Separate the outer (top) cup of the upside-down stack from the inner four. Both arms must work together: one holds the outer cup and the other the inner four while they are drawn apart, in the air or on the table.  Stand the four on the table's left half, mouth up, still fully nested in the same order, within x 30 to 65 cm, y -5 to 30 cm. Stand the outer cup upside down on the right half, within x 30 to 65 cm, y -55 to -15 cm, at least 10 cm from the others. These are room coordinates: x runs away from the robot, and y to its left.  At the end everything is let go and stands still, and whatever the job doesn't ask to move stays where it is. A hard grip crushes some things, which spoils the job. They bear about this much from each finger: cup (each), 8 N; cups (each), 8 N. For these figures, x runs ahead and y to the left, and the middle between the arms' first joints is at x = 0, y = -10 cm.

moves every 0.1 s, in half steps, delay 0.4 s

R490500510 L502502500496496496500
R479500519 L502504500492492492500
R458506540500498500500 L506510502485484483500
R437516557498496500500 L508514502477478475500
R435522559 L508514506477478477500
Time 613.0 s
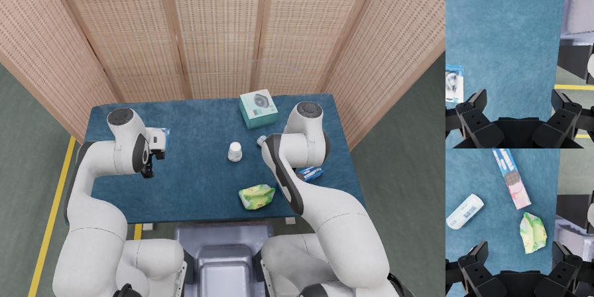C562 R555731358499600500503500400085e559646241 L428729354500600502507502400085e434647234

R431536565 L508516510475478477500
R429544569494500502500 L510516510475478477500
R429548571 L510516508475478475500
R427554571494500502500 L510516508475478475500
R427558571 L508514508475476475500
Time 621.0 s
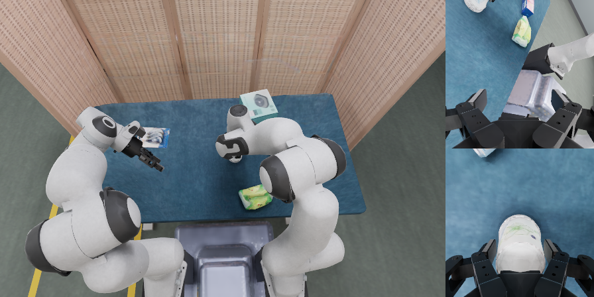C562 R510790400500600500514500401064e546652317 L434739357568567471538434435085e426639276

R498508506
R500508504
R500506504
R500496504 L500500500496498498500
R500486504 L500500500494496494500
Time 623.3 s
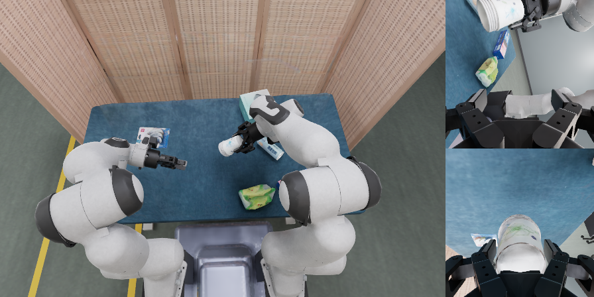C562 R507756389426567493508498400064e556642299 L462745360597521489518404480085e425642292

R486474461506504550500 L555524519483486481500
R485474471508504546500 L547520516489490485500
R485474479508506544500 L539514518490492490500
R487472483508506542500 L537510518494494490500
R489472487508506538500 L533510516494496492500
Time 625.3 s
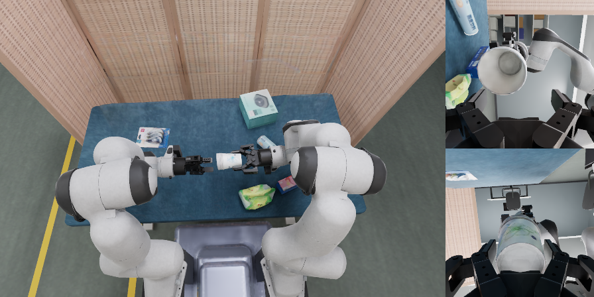C562 R504755371400504493507495400064e566649314 L486750364600500504500400500085e429646303

R496496496 L498498506
R494498494 L498496502
R496500494 L498496498
R498500494 L498496496
R500500496 L498496496
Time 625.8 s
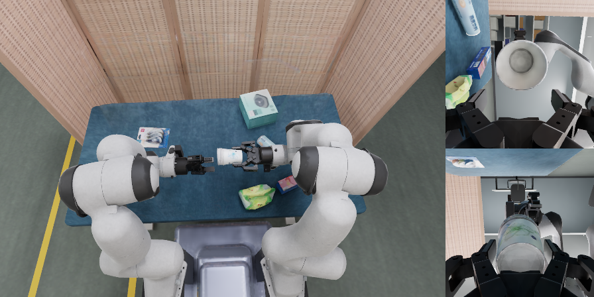C562 R504751374400499496504500400064e566649314 L487752365600500504500400501085e430647305

L498496496
L498496496
L498496496
L500496496
L500496494
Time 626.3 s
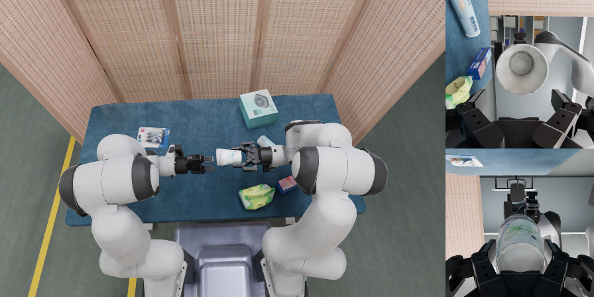C562 R504751373400499496504500400064e566649314 L487752366600500504500400501085e430647306

L500498494
L500498496
L500500496
R500504500 L498500496
L498500496
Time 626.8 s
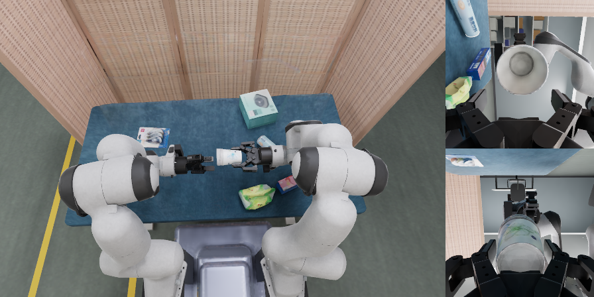C562 R504751373400499496504500400064e566649313 L487751366600500504500400500085e430647306

L498500496
hold
hold
hold
hold
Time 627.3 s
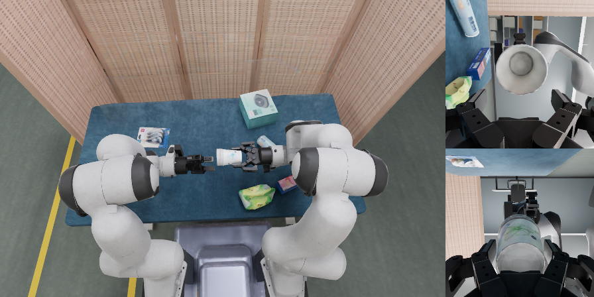C562 R504751373400500497503500400064e566649313 L487752365600500504500400500085e430647306

L512496501498500500500
L524496503494500500500
L534494510488500499500
L541494518484500499500
L533496520486500501500
L529500527488500501500
L522502535492498504500
L520504541492498504500
L518508539494498504500
L516510539494500504500
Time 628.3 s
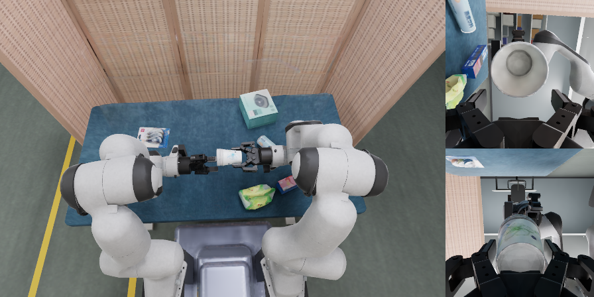C562 R504751373400500497503500400064e566649313 L491750365600498502498400504085e430647306

L514514539494500504500
L514516541492500504500
L514518543492498504500
L514520537492498504500
L515518531492500504500
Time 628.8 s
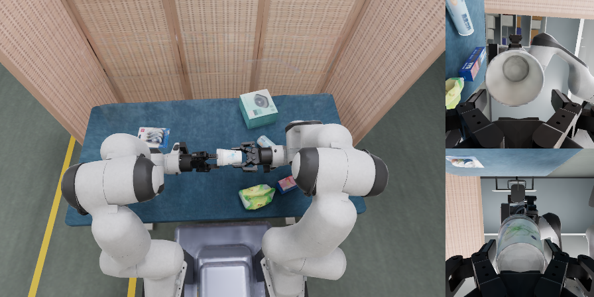C562 R504751373400500497503500400064e566649313 L492749368600498503497400504085e431647306

L515518527492500504500
L515518525492500504500
L515518523494500504500
L515518523494500504500
L513514521494500502500
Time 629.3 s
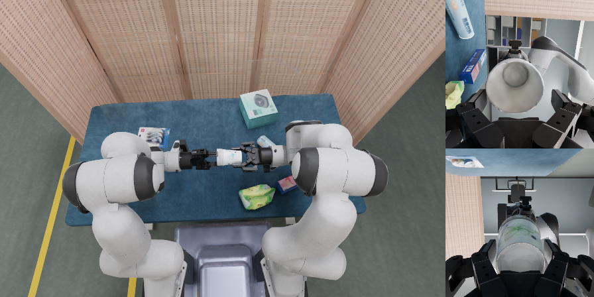C562 R504751373400500497503500400064e566649313 L492749370600498503498400504085e431647307

L509510514
L504506508
L498502504
L496498500
L494496498
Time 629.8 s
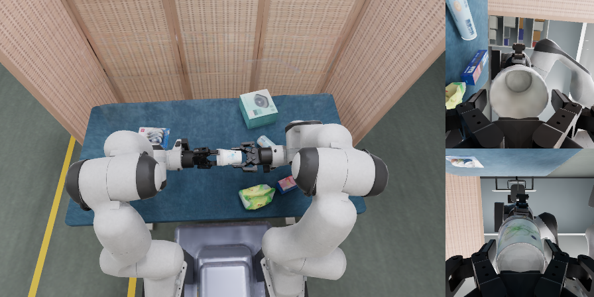C562 R504751373400500496504500400064e566649313 L494751373600499503499400507085e432648309

L494494498
L496494498
L496494498
L496494498
L496494498
L496494498
L498494496
L498494496
L500494496
L500496496
L500498494
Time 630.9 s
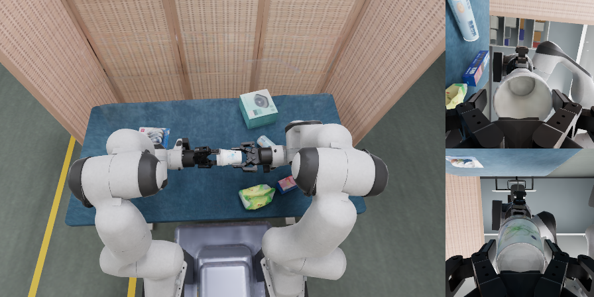C562 R504751373400500496504500400064e566649313 L494752374600499503499400507085e432649310

L500500494
L498500494
hold
hold
hold
hold
